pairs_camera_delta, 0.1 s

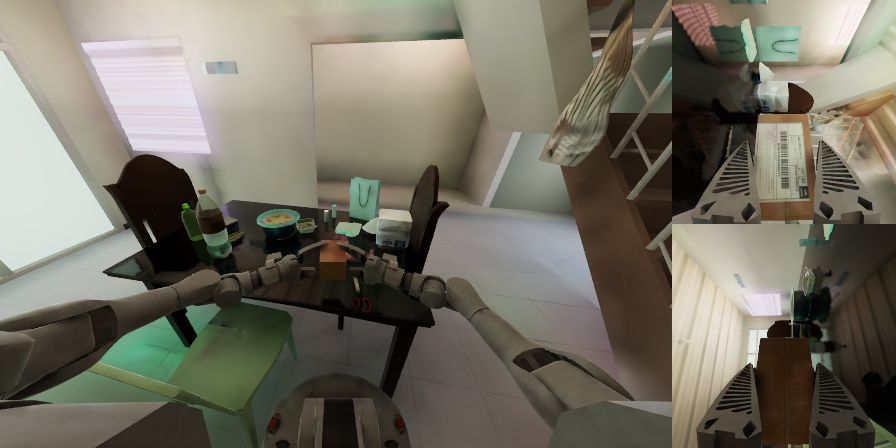R 13 128 729, -87 -24 42, -2 88 47, 108. L -42 127 726, 87 -22 45, 2 -88 -47, 118. Base. Camera 631, 2 -88 -48

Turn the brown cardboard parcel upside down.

R: rotation rx=+0.1 ry=+0.0 rz=+0.1 grip=-8 | L: position x=-6 y=-1 z=-3 rotation rx=+0.3 ry=+0.0 rz=-0.4 grip=+2 | base forward=+0 left=+0 turn_left=+0.0
